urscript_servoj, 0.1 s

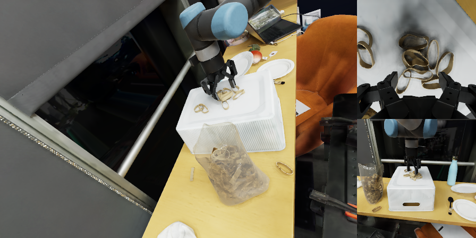R joints -200 -65 89 -113 -90 10, 645 -87 196, 0 1 -100, -49 -87 0, 68. Camera 303 371 583, 69 -44 -57, -72 -51 -48
servoj([-3.4831, -1.1383, 1.5492, -1.9790, -1.5697, 0.1665])
rq_move(50)

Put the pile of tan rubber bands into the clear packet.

servoj([-3.4831, -1.1348, 1.5526, -1.9847, -1.5696, 0.1662])
rq_move(49)
